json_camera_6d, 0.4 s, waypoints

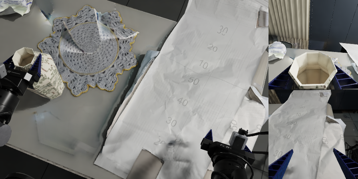R 317 162 899, 24 -53 82, 95 29 -9, 103. L -353 -120 875, 29 -88 37, 95 24 -18, 71. Camera 1053, 0 -36 -93
{"right": {"position": [0.317, 0.162, 0.899], "rotation": [0.195, -0.798, -0.571, 0.952, 0.294, -0.086], "gripper": 0.103}, "left": {"position": [-0.353, -0.120, 0.875], "rotation": [-0.071, -0.409, -0.910, 0.954, 0.238, -0.182], "gripper": 0.071}}

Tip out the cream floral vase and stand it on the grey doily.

{"right": {"position": [0.317, 0.162, 0.899], "rotation": [0.195, -0.798, -0.571, 0.952, 0.294, -0.086], "gripper": 0.103}, "left": {"position": [-0.245, -0.091, 0.834], "rotation": [-0.150, -0.449, -0.881, 0.815, 0.448, -0.367], "gripper": 0.031}}
